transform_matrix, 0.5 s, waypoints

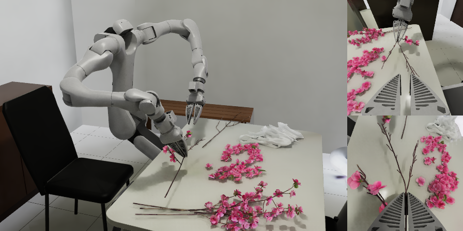R 447 -295 88, 34 41 -85, 93 0 37, 5. L 395 -20 143, 8 -76 -65, -99 0 -12, 23. Camera 908 -1736 831, -32 88 -34, 94 34 0
right matrix: -0.153 0.927 0.341 0.447 0.914 0.002 0.405 -0.295 0.375 0.374 -0.848 0.088; gripper: 0.005
left matrix: -0.095 -0.993 0.076 0.395 -0.652 0.004 -0.758 -0.020 0.752 -0.121 -0.648 0.143; gripper: 0.023

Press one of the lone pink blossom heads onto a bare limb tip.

right matrix: -0.153 0.928 0.340 0.447 0.915 0.003 0.404 -0.295 0.374 0.373 -0.849 0.088; gripper: 0.004
left matrix: 0.001 -0.994 0.110 0.427 -0.721 -0.077 -0.689 -0.060 0.693 -0.079 -0.717 0.204; gripper: 0.024
